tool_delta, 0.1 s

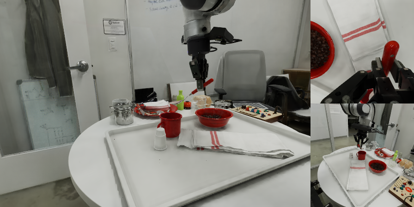R 156 104 596, 6 98 -18, -55 -12 -83, 15. Camera 311, -1 26 97, 100 3 0

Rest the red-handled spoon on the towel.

R538492525501480476485
